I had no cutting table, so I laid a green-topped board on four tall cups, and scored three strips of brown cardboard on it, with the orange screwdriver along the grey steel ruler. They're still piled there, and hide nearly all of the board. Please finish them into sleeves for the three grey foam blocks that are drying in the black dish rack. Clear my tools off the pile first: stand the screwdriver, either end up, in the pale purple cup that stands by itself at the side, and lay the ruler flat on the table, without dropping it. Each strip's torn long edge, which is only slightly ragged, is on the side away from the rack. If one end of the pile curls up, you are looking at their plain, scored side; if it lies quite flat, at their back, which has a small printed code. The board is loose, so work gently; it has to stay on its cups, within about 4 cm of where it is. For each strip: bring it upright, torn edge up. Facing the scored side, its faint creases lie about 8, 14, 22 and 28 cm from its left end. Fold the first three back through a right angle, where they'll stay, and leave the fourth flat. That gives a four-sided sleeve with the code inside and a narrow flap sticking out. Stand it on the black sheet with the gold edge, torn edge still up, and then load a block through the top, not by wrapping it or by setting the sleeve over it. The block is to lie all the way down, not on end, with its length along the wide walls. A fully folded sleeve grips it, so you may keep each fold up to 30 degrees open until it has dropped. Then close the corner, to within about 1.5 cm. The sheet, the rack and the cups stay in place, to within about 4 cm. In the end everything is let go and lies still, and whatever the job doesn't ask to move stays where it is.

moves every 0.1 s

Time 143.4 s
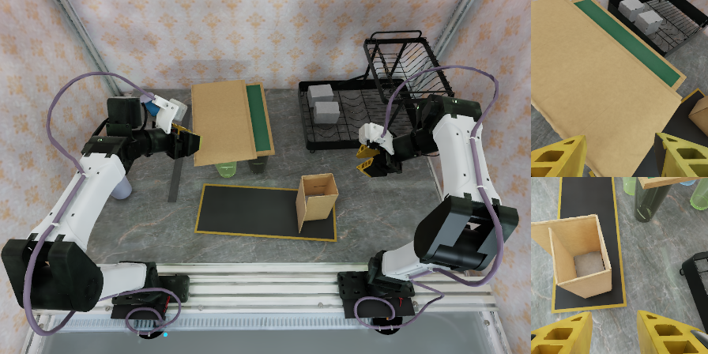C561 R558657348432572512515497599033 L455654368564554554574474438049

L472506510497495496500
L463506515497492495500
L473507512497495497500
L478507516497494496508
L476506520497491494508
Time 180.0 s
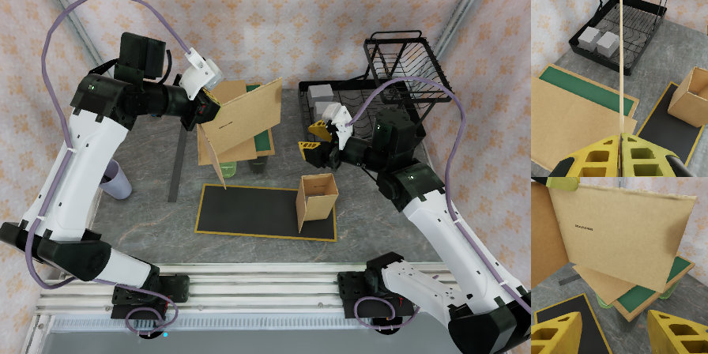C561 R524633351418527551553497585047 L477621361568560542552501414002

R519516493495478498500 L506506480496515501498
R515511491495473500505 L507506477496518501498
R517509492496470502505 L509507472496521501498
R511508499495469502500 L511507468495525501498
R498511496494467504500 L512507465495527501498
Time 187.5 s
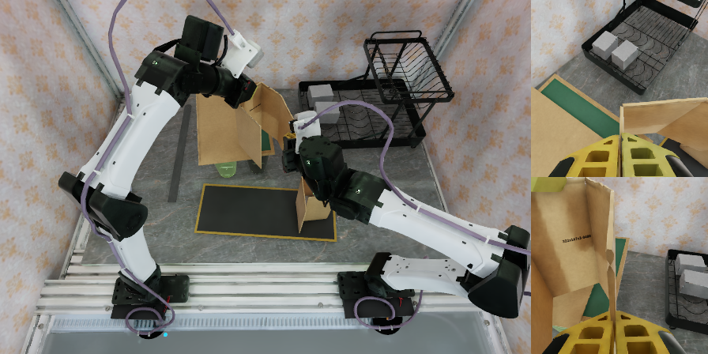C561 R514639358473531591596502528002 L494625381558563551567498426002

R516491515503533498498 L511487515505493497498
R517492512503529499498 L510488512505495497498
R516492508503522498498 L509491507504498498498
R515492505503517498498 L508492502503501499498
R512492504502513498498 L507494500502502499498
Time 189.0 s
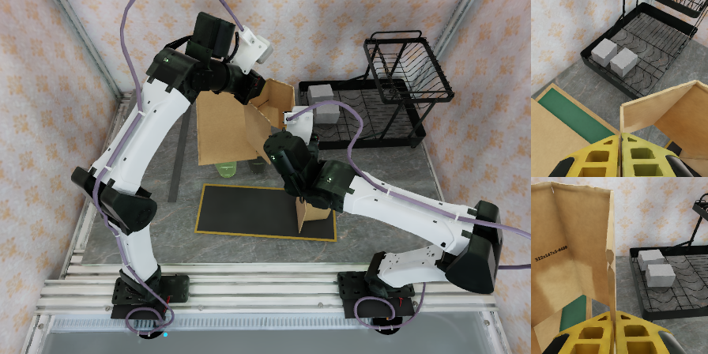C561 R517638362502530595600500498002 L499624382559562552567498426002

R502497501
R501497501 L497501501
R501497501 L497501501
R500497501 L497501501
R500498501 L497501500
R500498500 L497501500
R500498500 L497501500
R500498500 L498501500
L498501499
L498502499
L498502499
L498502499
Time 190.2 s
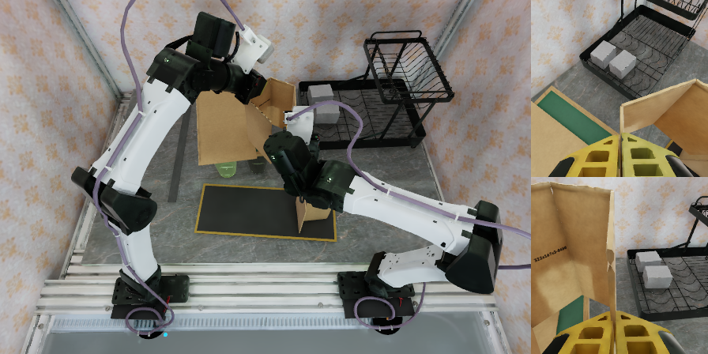C561 R517638362503529596600499497002 L500623382560561552566499425002

L498502499
L498502499
L498502499
L499502499
L499502499
R500500500500500501517 L499502499
R500500500500500501517 L498502499
R499500500500500502513
R497501500499499503500 L503497501
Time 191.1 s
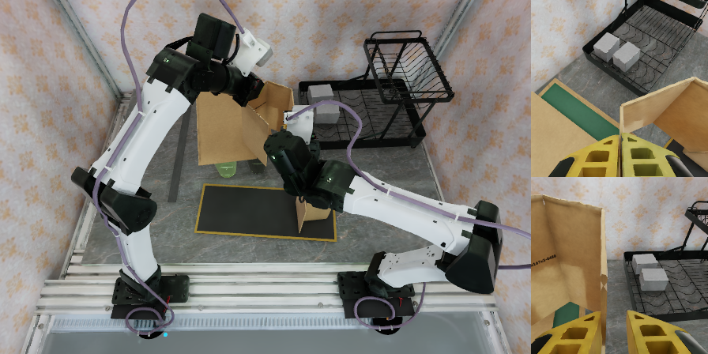C561 R518637362505528596600496496018 L498625382556564552567501426002

R497501500499499503500 L505495501501501496498
R497502500499499503500 L505494501501501496498
R497501489499499503500 L505495501501501496498
R497501478499499503500 L505495501501501496498
R510502469497498502505 L505495501501501497498
R528502466496499500505 L504495501
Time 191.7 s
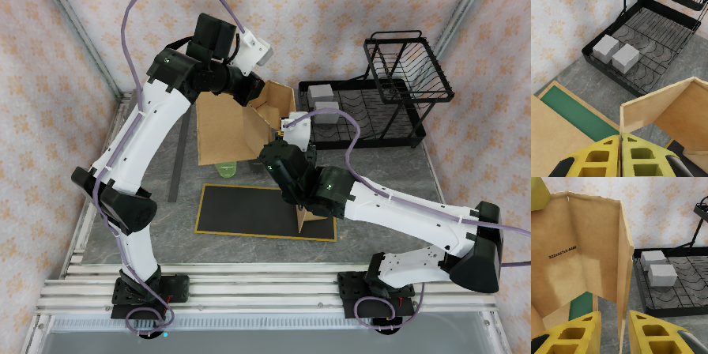C561 R516636356500528596600501500021 L499625382557563552567501425002

R533503476496501498500 L503496500
R539507487494501496510 L502497501
R541513497492499494510 L501497501
R547517500490497493506 L500498501
R536515500491495493500
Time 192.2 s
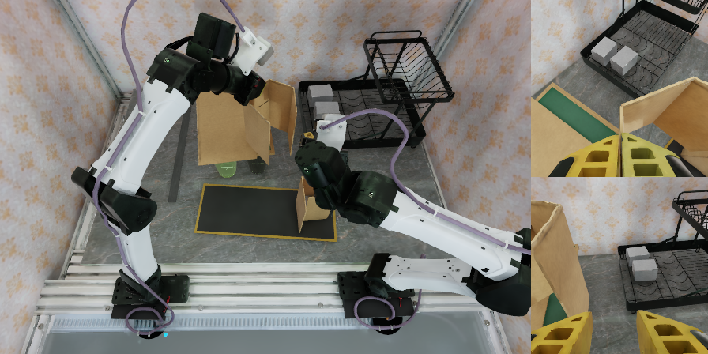C561 R532633353501531595600505497032 L499624382558563552567500425002

R531514498490492493510 L501499492500502500498
R530518499488490492510 L502499484500505500498
R538520500487491492505 L501500477500508500498
R526518497489490493500 L501500478500507500498
R523518496488488494510 L503499476501509500498
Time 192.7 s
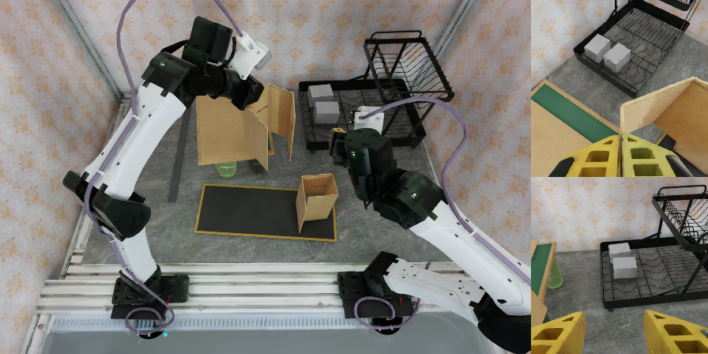C561 R548633354500536593600504498044 L499624377561562549564497423002

R524520498487487494510 L505500474502511501498
R533520499486488495505 L505503471502512501498
R519516495489488496500 L504503477502510502498
R507518503490485498506 L504502472502512501498
R502521513490484498506 L505503467502514501498
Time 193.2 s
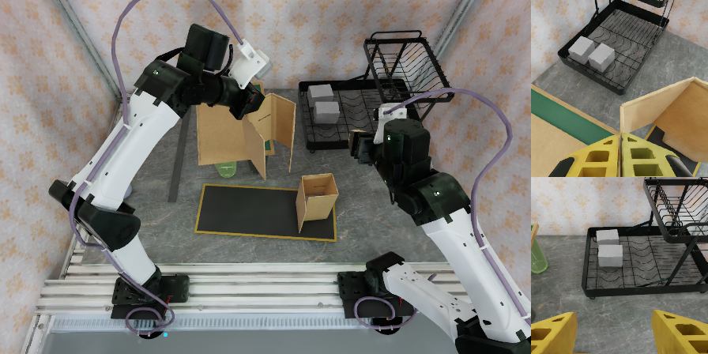C561 R562636356499545589600500501055 L500624369566562542556497417002

R497524525492488499500 L504506463501515502498
R484526532494489500500 L505503463502515502498
R470525537497488501500 L505503466502514501498
R472522539500491502500 L504508469501514502498
R474520540502493502500 L503511472500514502498
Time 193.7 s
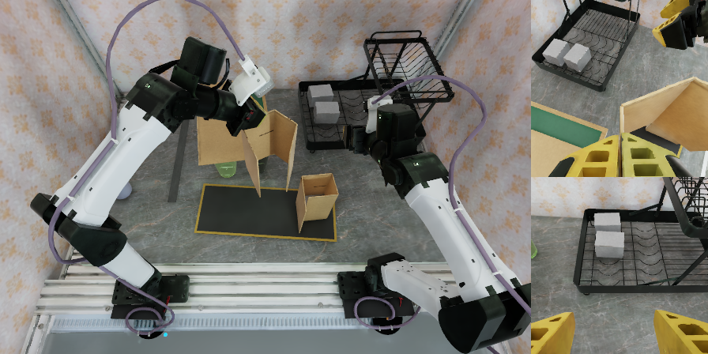C561 R561648369497555584600498505057 L501624357572561533543498410002

R476514541504494502500 L503512474500514502498
R481508530505495502500 L502511479500511502498
R484509532501497502510 L502515482501509502498
R486509535499498502510 L502520486501507502498
R486513542496500502506 L502525488501506502498
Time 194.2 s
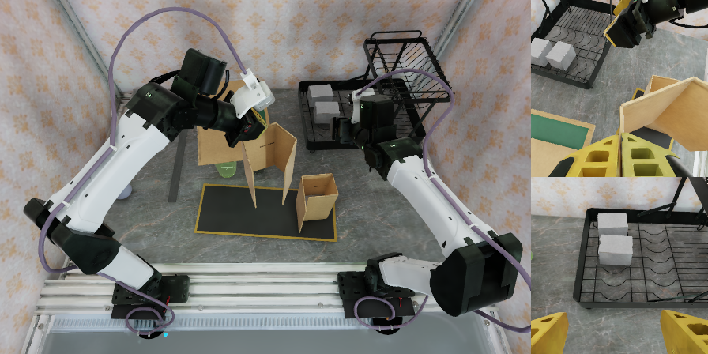C561 R556656382497558582600497506066 L501629352574562526535497406002

R489504533498500503500 L502518492501505501498
R493499534499501504512 L503519494502505501498
R496498537498503504512 L503520495502505500498
R496505545496504503506 L502526495502506500498
R499509533495503503500 L502520495502505500498
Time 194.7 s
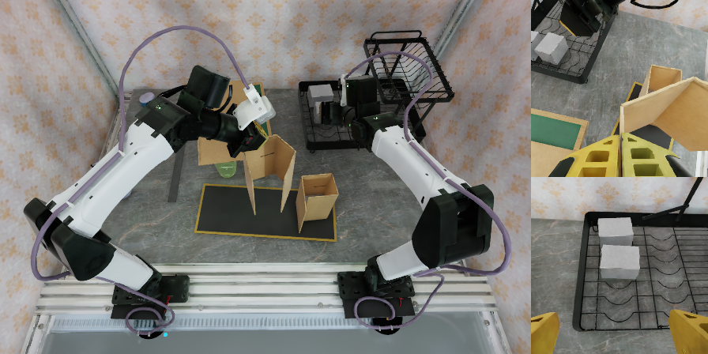C561 R553659397498561579600498504078 L502637351574563523533496406002

R502514530493504502512 L502520496503505500498
R503515532492505502512 L502520497503505500498
R502517540490506501506 L501525496502506500498
R504519527490505501500 L501520497502505500498
R505527521490504500506 L501521497502505500498
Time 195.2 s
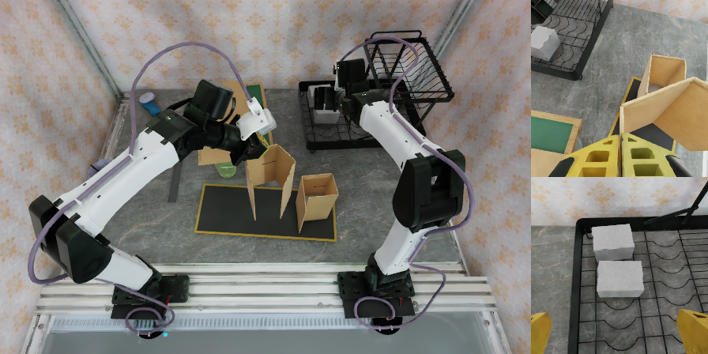C561 R553663411501566575600499500091 L503645351575562521530496405002

R507533518491504500506 L501522497503505500498
R506536525492504500500 L500527496502505500498
R506544523493504501500 L500529496502505501498
R505546519496503501500 L500528497502505500498
R504544518 L500526498503505500498
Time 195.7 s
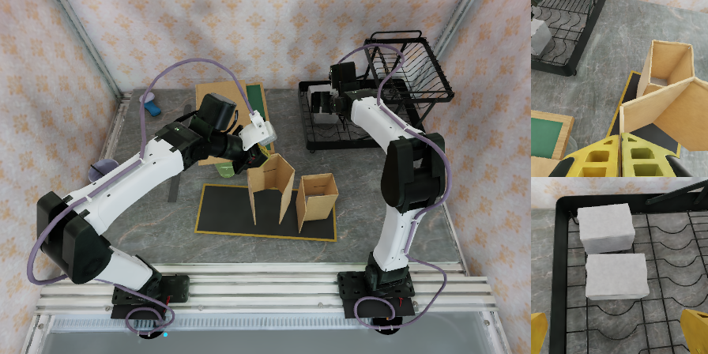C561 R554677417503572569600498497095 L503655351576562519527497404002

R503532516 L500520498502505500498
R503525510 L500523499502505500498
R504518505 L500527500502505500498
R504513503 L498532499500505501498
R504514502 L498531501500504502498
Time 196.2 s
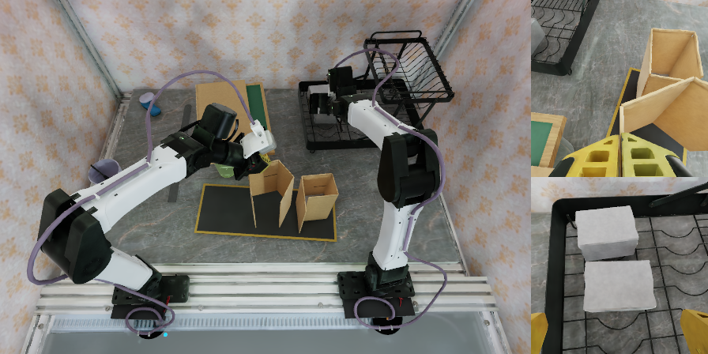C561 R553680421503570571600499497095 L504661350578560518523498403002

R505515501497501501500 L500527503500503502498
R505516500497501501500 L500526502499502502498
R504515500497501501500 L500528502498502503498
R501511499 L499527502497502503498
R498506499 L499527502497502503498
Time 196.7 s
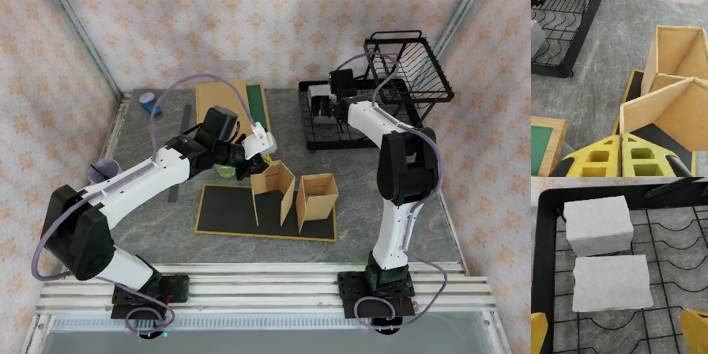C561 R555684421505572569600499495095 L505664352579559518523500403002

R497501500 L498528501497502503498
R497499500 L498529501497502504498
R498499500 L498529501497502504498
R498499500 L498526500497502504498
R498499500 L497523499497502503498
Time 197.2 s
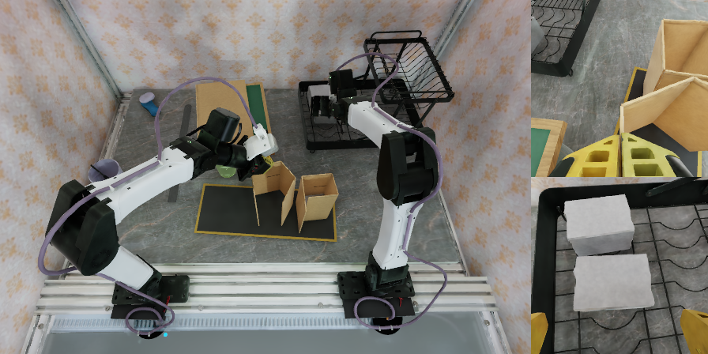C561 R555684421504572569600499495095 L506667353579559518523500403002

L496521498497502503498
L496521497497502503498
L495522497497502504498
L495522497497502504498
L496518497497501504498
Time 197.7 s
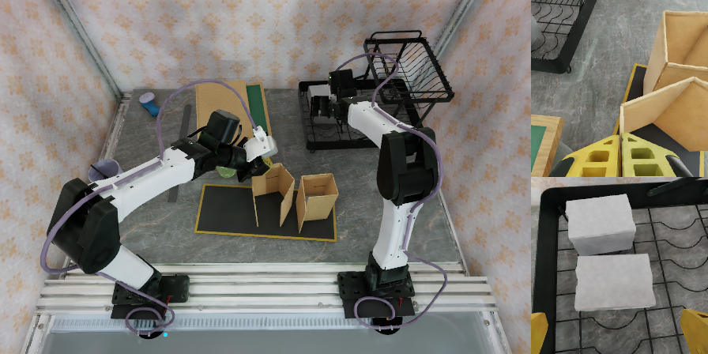C561 R555684421503572569600500495095 L505670353578560517522499402002

L497512497498501502498
L499505498
L499502498
hold
hold
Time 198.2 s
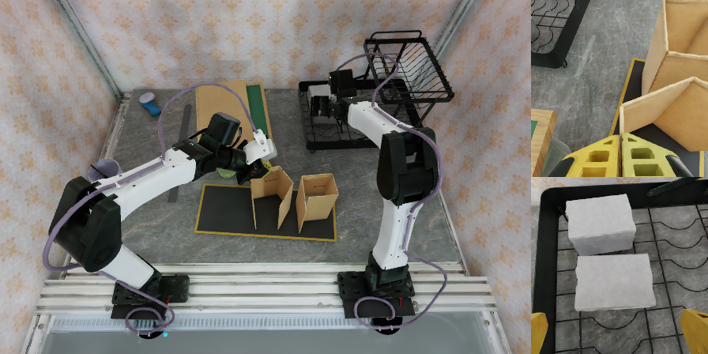C561 R555684421503572569600500495095 L505672353577561516521499402002

R500502504 L500500500499500501522
R500506508 L500500500499500501522
R500508512 L500500500499499501516
R500508515
R500503518 L497489499
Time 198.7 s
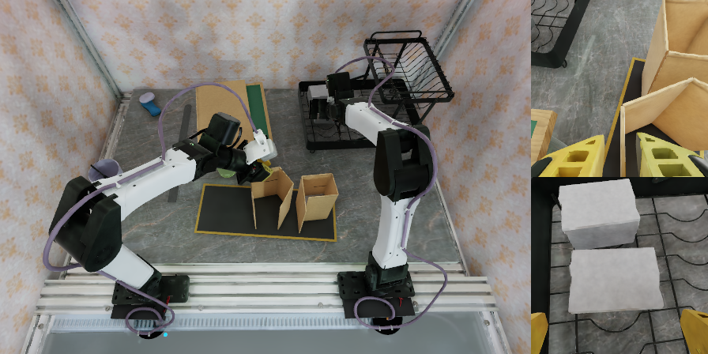C561 R554690422504574567600499495095 L504672353577562515521498402023

R501499519504500500500 L494477499
R502499519504500500500 L490466498
R502501517503500500500 L487458498
R502503516503500500500 L474463492502500501500
R502503515503500500500 L464469487501501503500
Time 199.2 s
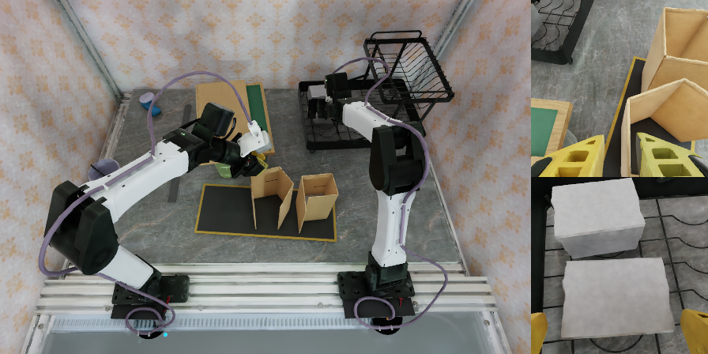C561 R554694426504574567600499495095 L499665353575564515523497403023

R502500513503500500500 L470477487501502503500
R502499513504500500500 L469481486501502504506
R502497513504499500500 L470485484501503504507
R502498514504499500500 L468484485501502504500
R502497512503499500500 L477483487502502502500
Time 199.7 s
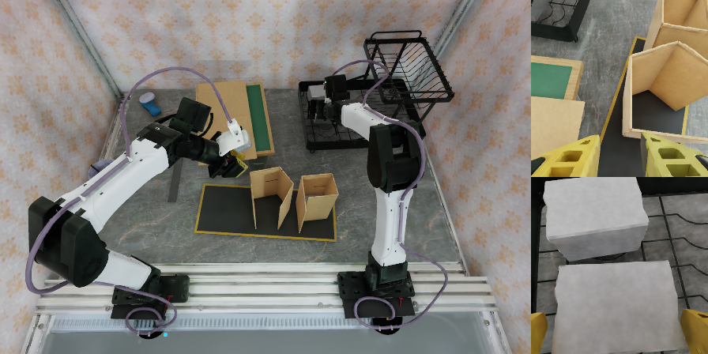C561 R554697428504574567600500495095 L486663351571569515524496403030

R502497511503500500500 L483484487502503502500
R502495510503500500500 L485485488502503502500
R502495511503500500500 L484485490502502501500
R502496511503499500500 L485484490502502501500
R502496510503499499500 L488484490502502500500
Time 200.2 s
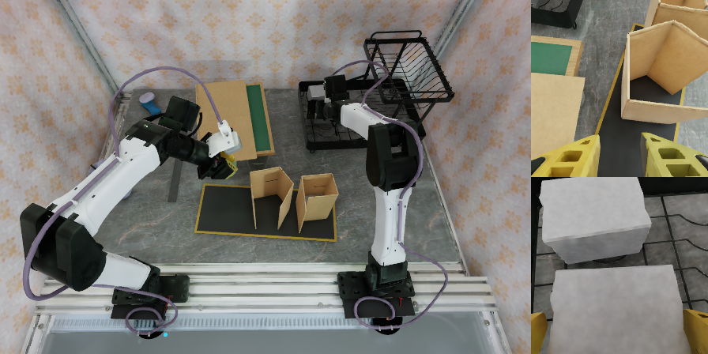C561 R554698429503574567600500495095 L480663349569572513523496403030

R502496509 L490484490503502500500
R502496509503500499500 L490484491503502500500
R502496509 L490484491503502500500
R502495509503500499500 L491484492503502500500
R502495509 L494485492503502499500
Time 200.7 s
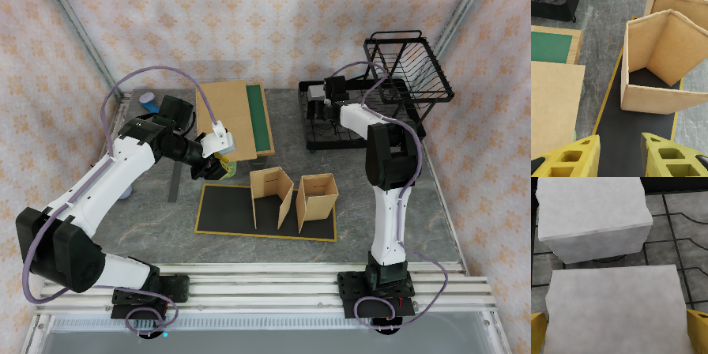C561 R554699429503574567600500495095 L477662348567573512522496403030

R502494509503500499500 L497485493503501499500
R502493509503500499500 L499485493503501499500
R502493508 L500485494503501499500
R502493508 L500485494503501499500
R502495506 L500485495503501498500
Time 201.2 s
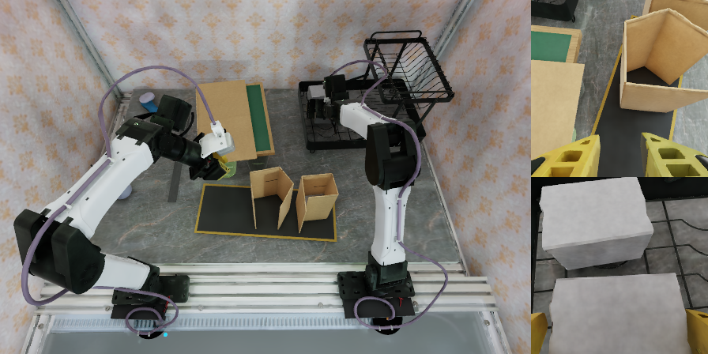C561 R554698430503573568600500495095 L476661348567573513522497402030

R503497504 L500487495
R503499502 L500493496
R503500501 L500498498
hold
hold
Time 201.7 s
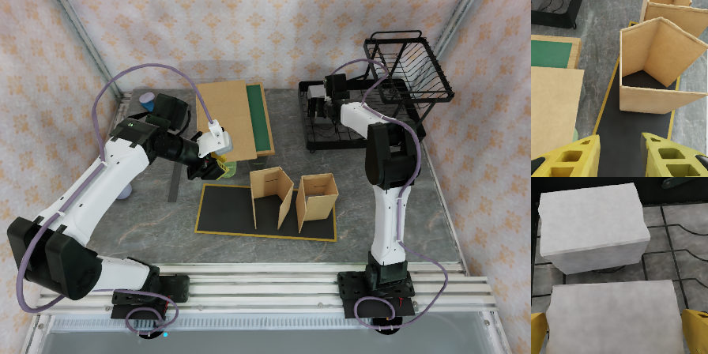C561 R555697431503572569600500496095 L476658346569572513521498402030

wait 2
R500500500500500500495
R500500500500500500495
R500500500500500500494
R500500500500500500494
R500500500500500500494
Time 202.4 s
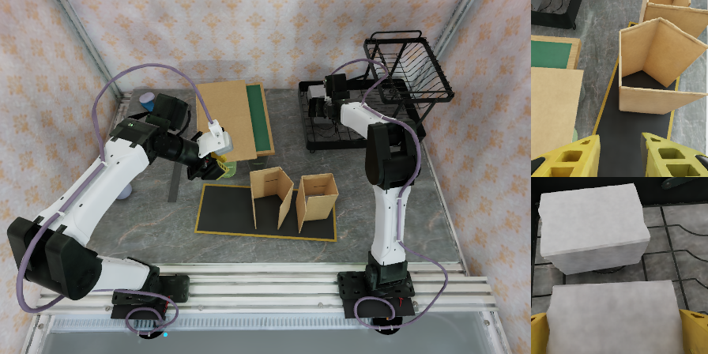C561 R555697431503572569600500496086 L476658346569572513521498402030

R500500500500500500494
R500500500500500500494
R500500500500500500494
R500500500500500500494
R500500500500500500494
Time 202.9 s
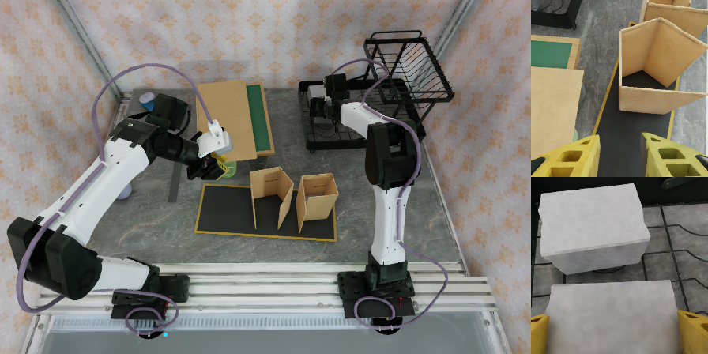C561 R555697431503572569600500496079 L476658346569572513521498402030

R500500500500500500495
R500500500500500500507
R500476495
R501453490
R501433484
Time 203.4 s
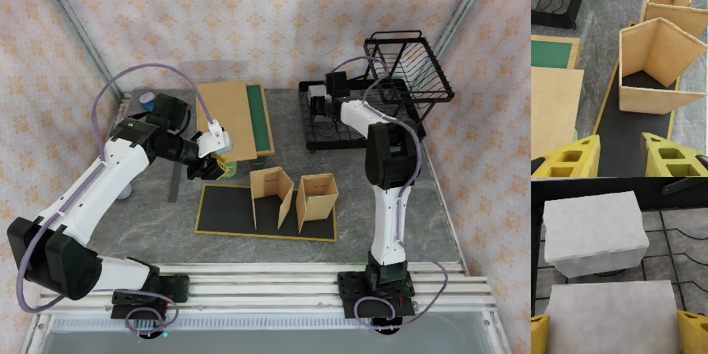C561 R555694431503573569600499496079 L476658346569572513521498402030

R502417476
R501427478
R502433465
R502446450
R502453434495500499500
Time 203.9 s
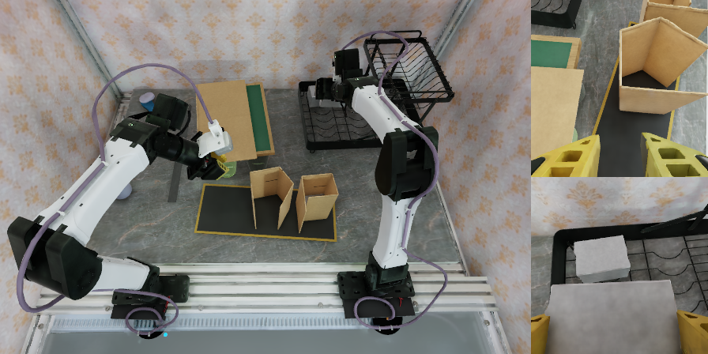C561 R556670425504570572600500495079 L476658347569572513521498402030

R503454424495500499500
R501455421496500500500
R500459420496500500500
R496470427495500500500
R494481433494499500500
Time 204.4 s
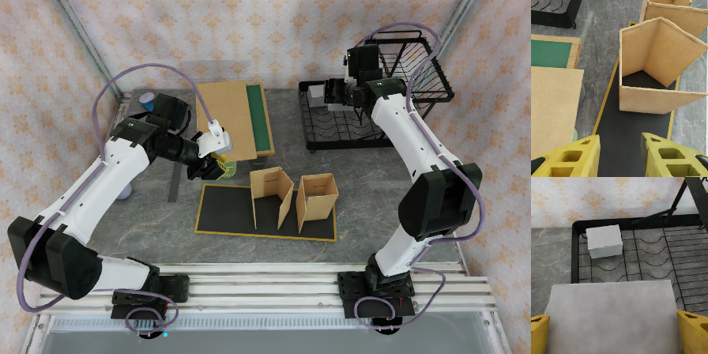C561 R556650402503568574600500497079 L476658347569572513521498402030

R491491439493498500500
R486500441493495500500
R481502442494493500500
R477502443495491500500
R484501455496493500500
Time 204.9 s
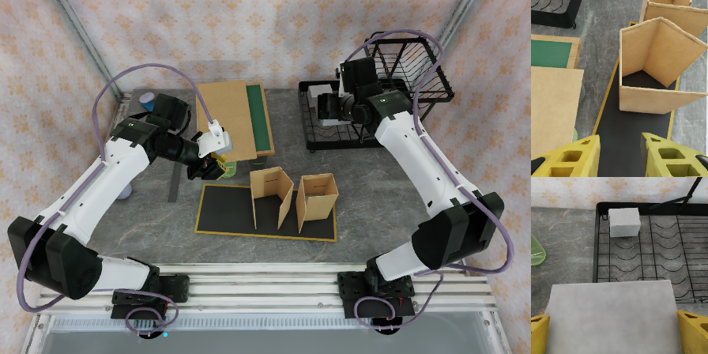C561 R547646386496569572600500506079 L476658347569572513521498402030

R485502457496493500500
R483504455496493499500
R477506448495490499500
R483504455496493499500
R487503456496494500500
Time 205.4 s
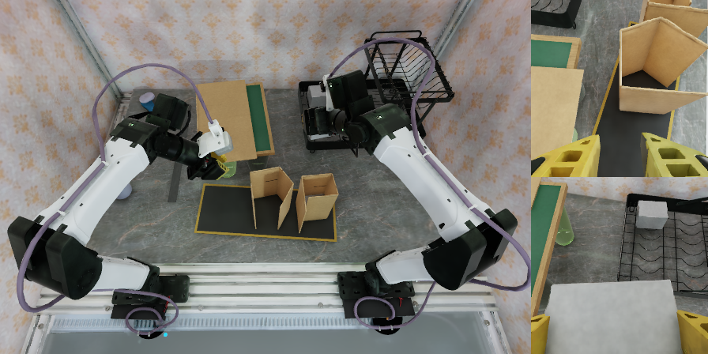C561 R538645375487569571598499519079 L476658347569572513521498402030

R486505455496493499500
R481507449496491499500
R488507456496493499500
R491506457496497499500
R491507456496500499500
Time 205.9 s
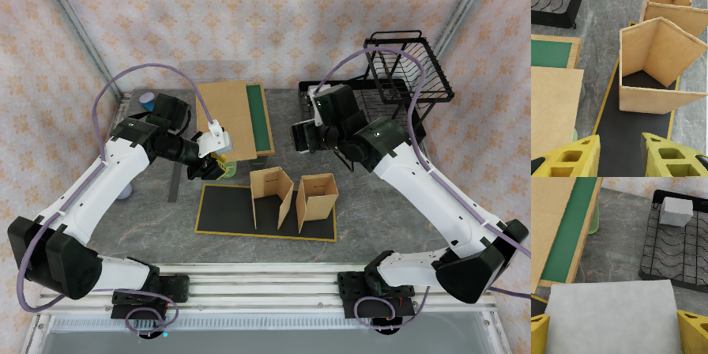C561 R528644363479569569596500530079 L476658347569572513521498402030

R486508450496500498500
R494509458496501498500
R499509460497507498500
R500509459497511498500
R496509453497513498500
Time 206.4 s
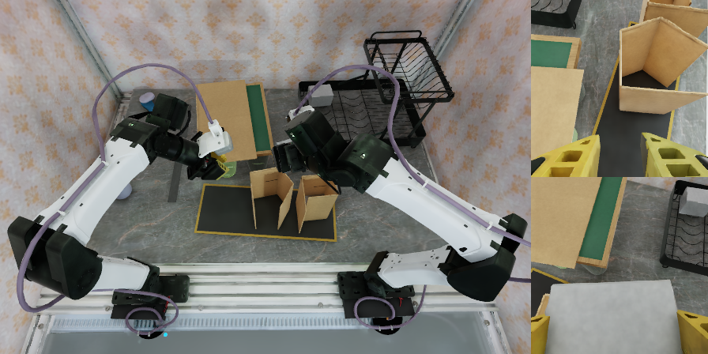C561 R518644351477570568595500532079 L476658347569572513521498402030

R502508463497512498500
R504506468498515498500
R502504468499516497500
R498503464499515497500
R503503469500514497500
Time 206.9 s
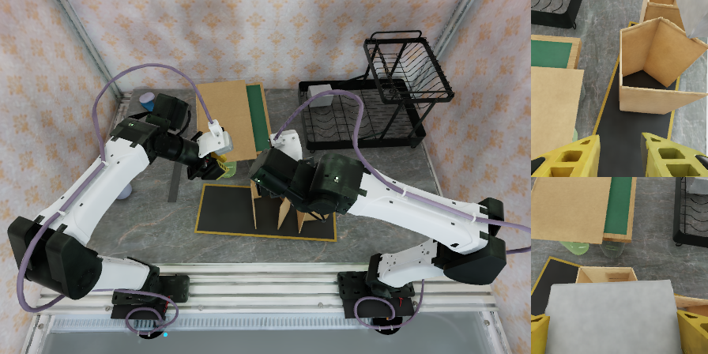C561 R507646335482571568597502523079 L476658347569572513521498402030

R510508478500513496500
R512510484501511496500
R510510487501509496500
R509509488501507496500
R510507490501506496500
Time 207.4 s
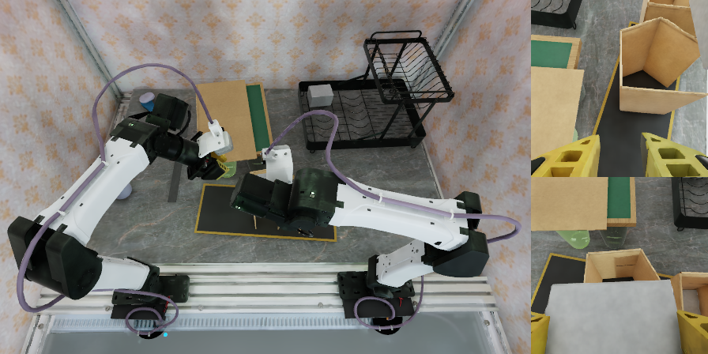C561 R504650329488572569599504514079 L476658347569572513521498402030

R511505491501505496500
R511504492501504495500
R511504492502503495500
R510504492502503494500
R512503493502503494500
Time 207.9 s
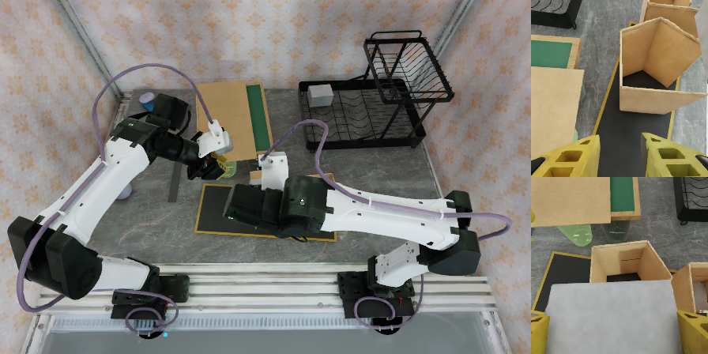C561 R501652327489572569599505512079 L476658347569572513521498402030

R514502495501502494500
R516500497501502494500
R516499497502502494500
R516499497502501494500
R516499497502501494500
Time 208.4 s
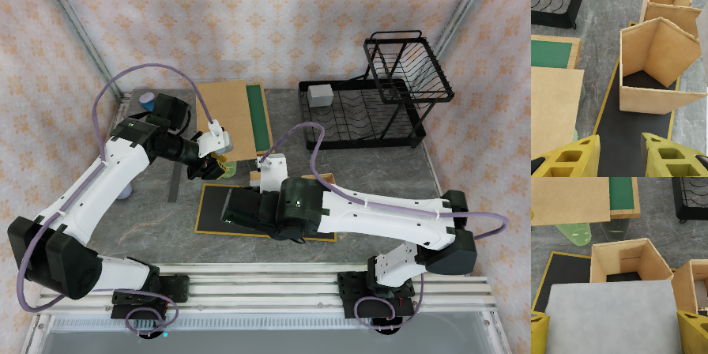C561 R502652327490571569599504510079 L476658347569572513521498402030

R515500498501501494500
R513500498501501495500
R510500499500501497500
R507499499
R504499499
